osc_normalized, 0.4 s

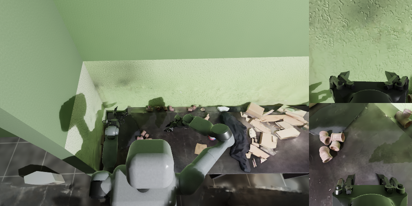R 508 -167 71, 12 55 -83, 89 -43 -16, 51. L 653 219 219, 95 -13 -28, -14 -99 -1, 89. Camera -87 -47 1479, 53 -1 -85, -2 -100 1

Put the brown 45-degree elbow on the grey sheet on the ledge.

[-0.348, 0.526, 0.013, 0.045, 0.120, 0.477, -0.13, 0.000, 0.000, 0.000, 0.000, 0.000, 0.000, -1.00]
